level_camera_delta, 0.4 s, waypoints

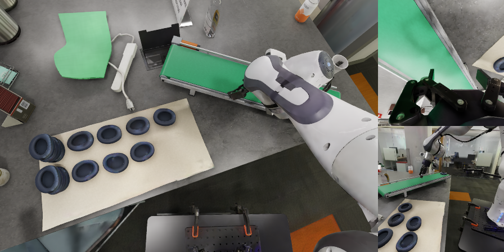R 251 665 388, -32 90 31, -73 -2 -68, 88. Camera 818, 9 94 32, 100 -9 0

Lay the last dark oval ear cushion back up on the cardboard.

R732500499506573502501
